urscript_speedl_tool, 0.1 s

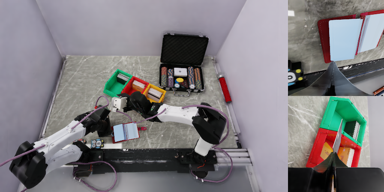R -74 813 465, -68 47 56, 9 -70 71, 1. L -158 912 297, 29 93 23, 92 -34 20, 0. Camera 960, 2 86 51, 100 -2 0

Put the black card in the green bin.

speedl(in_tool([0.045, 0.064, 0.072, -0.07, -0.37, 0.65]), a=5) # right
rq_move(255) # right
speedl(in_tool([-0.003, -0.002, 0.000, 0.02, -0.02, 0.00]), a=5) # left
rq_move(255) # left
